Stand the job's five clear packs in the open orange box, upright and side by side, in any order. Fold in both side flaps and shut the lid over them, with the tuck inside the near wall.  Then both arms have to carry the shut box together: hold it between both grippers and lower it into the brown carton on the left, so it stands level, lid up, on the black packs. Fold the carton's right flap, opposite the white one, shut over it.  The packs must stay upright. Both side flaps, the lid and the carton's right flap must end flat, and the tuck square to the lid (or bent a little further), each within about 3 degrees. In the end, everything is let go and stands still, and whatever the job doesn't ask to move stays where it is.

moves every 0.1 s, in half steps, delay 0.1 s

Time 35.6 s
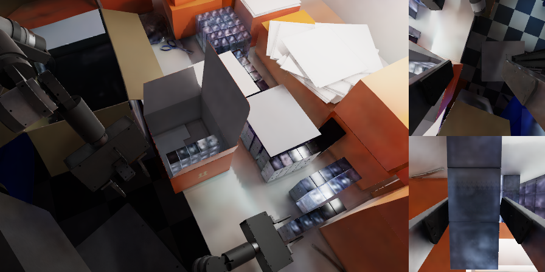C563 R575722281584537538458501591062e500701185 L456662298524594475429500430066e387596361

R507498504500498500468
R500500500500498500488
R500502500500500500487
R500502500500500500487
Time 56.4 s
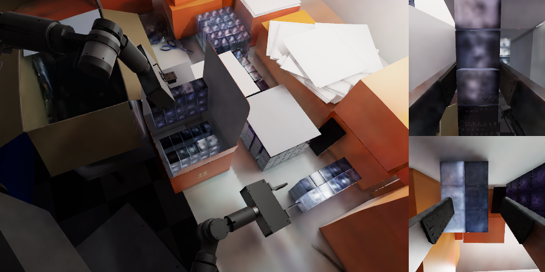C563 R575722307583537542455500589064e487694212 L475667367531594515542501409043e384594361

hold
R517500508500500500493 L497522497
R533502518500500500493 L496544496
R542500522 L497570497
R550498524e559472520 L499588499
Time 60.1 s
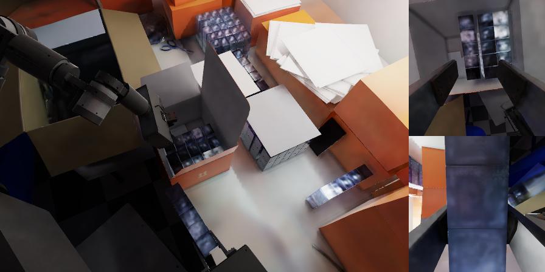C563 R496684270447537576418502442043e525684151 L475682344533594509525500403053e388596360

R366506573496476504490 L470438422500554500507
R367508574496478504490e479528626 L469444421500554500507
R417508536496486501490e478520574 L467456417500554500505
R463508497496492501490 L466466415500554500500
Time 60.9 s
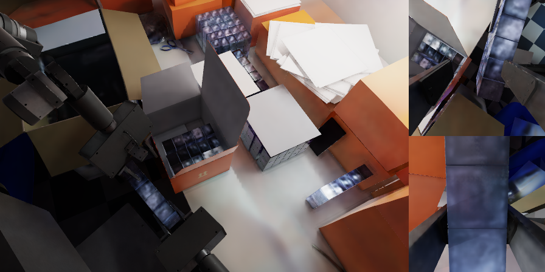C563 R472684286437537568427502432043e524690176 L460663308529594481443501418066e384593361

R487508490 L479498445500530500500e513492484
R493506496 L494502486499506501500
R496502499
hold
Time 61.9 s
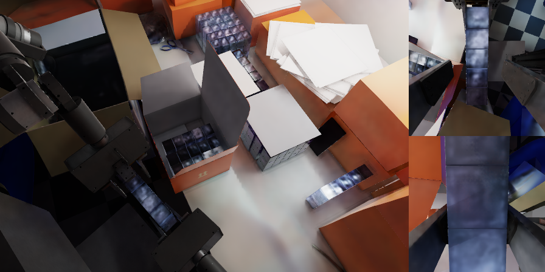C563 R470685285435537567428500430043e524690176 L457664298524594475428500430065e386594359

L501560501501500501491
L500556500500500500492
L500530500500500500473
L500506500500500500475
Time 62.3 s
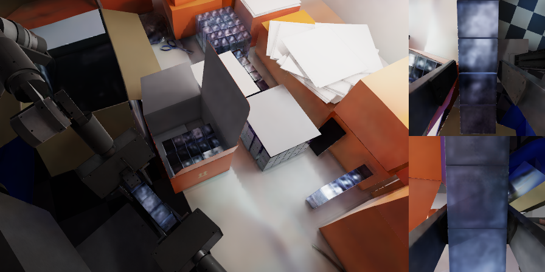C563 R470685285435537567428500430043e524690176 L457675298524594476428500430049e388598361

L500500500500500500488
L501500501500500500488
L500500500500500500488
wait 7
R500500500500500500521
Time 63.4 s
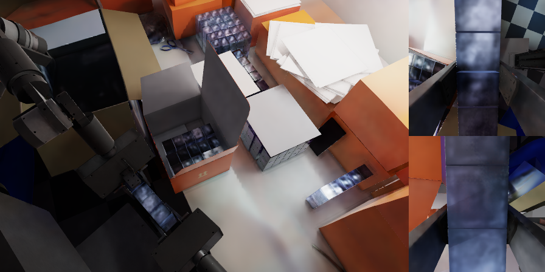C563 R470685285435537567428500430043e524690176 L456676298523594476428500430043e388598361

R500500500500500500521
R500500500500500500513
hold
hold
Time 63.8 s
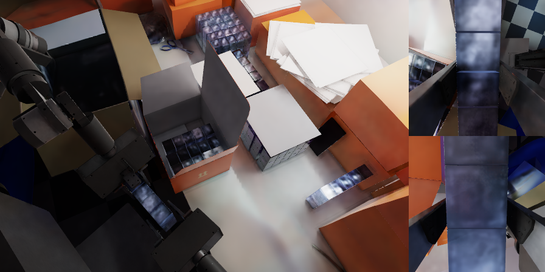C563 R470685285435537567428500430064e524690174 L456676298524594476428500430043e388598361

hold
R535502467
R572504436500504500500
R607520457499522501500e487502417 L473478544500478500490
R630532485499536501500e471508427 L447458588500456500490
R644542505500548500500 L451454601500452500490
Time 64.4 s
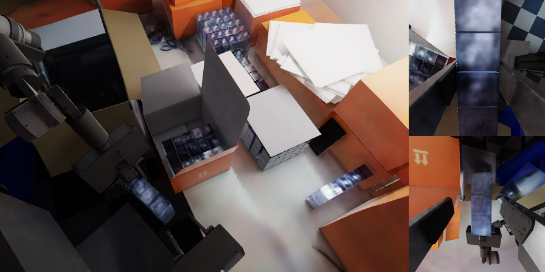C563 R487687277442537573421500438064e523689162 L453673304526594479438500422043e382596364

R653548519500556500500 L461458599500452500490
R644548528500558500500 L485472598500450500490
R634544535500558500500 L507484598501448499490
R623542543500558500500e436544536 L526492596501446499490
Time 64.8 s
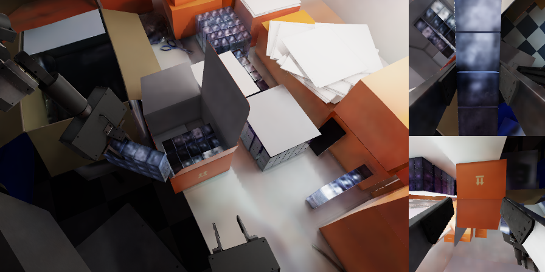C563 R520697282478537590403500476064e515693154 L446665326532594490471500404043e366591369

R612538549500558500500e417554570 L538498595499444499490
R603536546500560500500 L550502589500450500490
R602534542501562499500 L554502585500454500490
R600534527501560499500 L564504578500460500490
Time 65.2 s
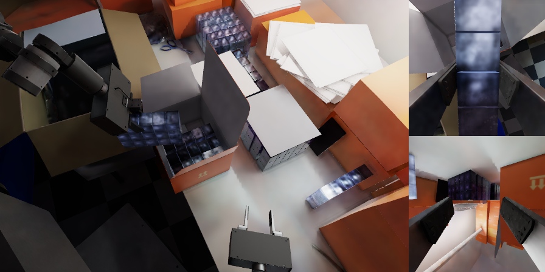C563 R545706292521537590403500523064e497702168 L456665346534594504512499401043e368590367

R599532511500560500500 L575506572500466500490
R599532497499560501500 L581510566500470500490
R599530488500560500500 L584510563501474501490
R595530495499556499500e485478583 L545506534501486501490
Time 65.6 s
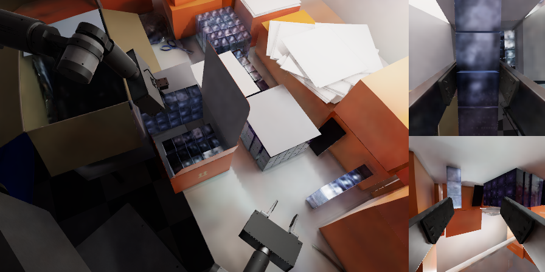C563 R569714292560538570424500565064e478703191 L473665362533594513538499407043e380591362

R585530511500548500500e545482556 L508504503
R584528535497540494500
R572528558496530496500
R538510538499514499500
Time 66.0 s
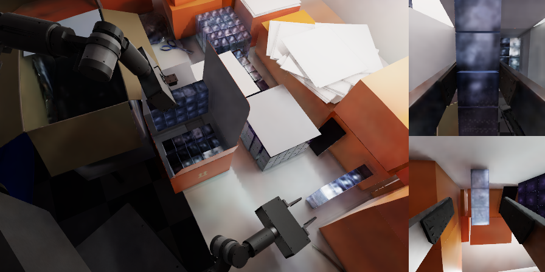C563 R587722297580538545451499587064e483698206 L476667365531594515542501409043e385593360

R510494510e523496503
Re511502491
hold
hold
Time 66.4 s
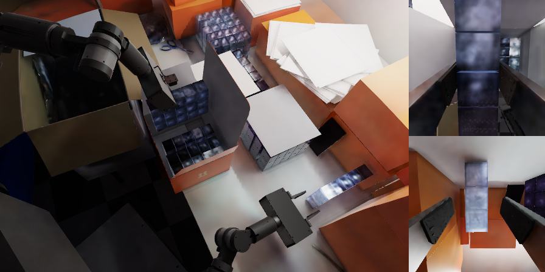C563 R590722300582538542454500589064e489695211 L476667365531594515542501409043e385593360

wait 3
R517500508 L499522499
R534500517 L499544496
R545498522 L499568496
R551496525e568472514 L499588499
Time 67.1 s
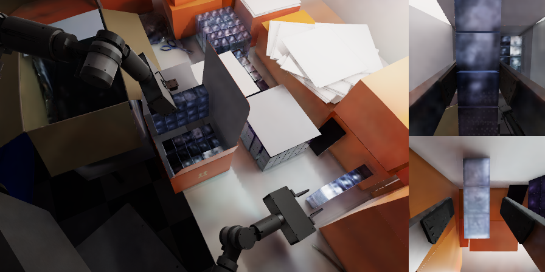C563 R594723303582538542454500589064e494693213 L476673364532594514541500409043e386595361

R551496525e571466514 L500596500
R552496524 L500598500
R531496514499500499466 L500600500
R507494504499500499466 L500600500
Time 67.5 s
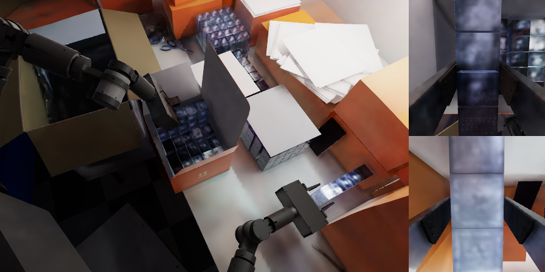C563 R604723307582538542455500589054e506686217 L476694364532594515541500409043e388602363

R500498500500500500460 L507558479
R500500500500500500460 L517516458
R500500500500500500460 L515500467
L507500484
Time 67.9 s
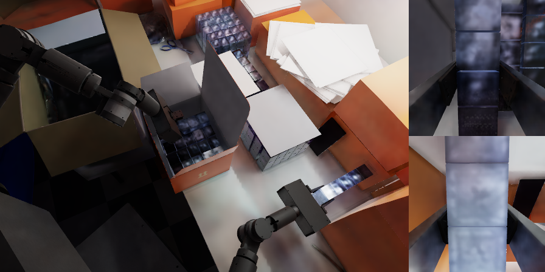C563 R605722308583538542455500589043e507686217 L477705360531594515541501409043e392607362

R491470494e499510484 L497500508
R483442489e490518479 L487500527
R465414482 L492524520
R452390475 L497548506
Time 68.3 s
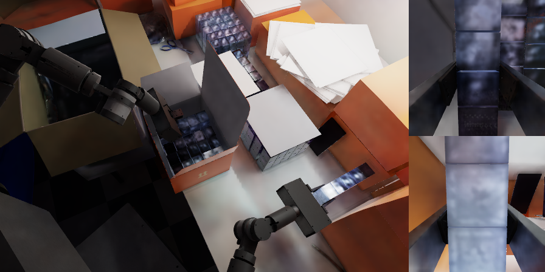C563 R602714306583538542455501589043e505688215 L477705362531594515541500409043e392608363

R445384473 L499538499
R445382473e503502492 L500518500
R433410485503486500490e517510472 L499508501499500501514
R424436492500472500490 L500502500499500501510
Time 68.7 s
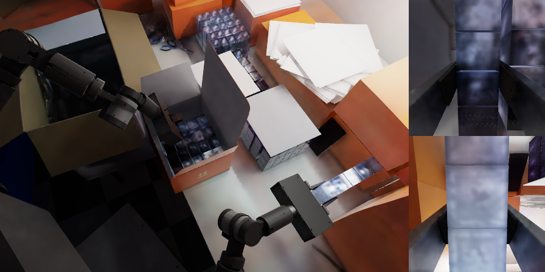C563 R590688301581538544452500588043e501691213 L477712362531594515541501409047e393611363

R409468503500458500490
R400494516503444500490e518530422
R398506500501440501490e536528404 L499468499
R401506486499438499490 L497432497
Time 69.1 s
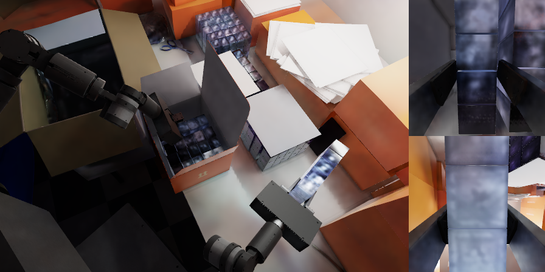C563 R570682302561538570425500566043e503696200 L477710362530594514541500409053e393610363

R409508455500438500490 L489408494
R415510427500440503490 L477398489
R412510413499440501490 L473402468500516500500
R405510408500438500490e529478371 L473408445500532500500
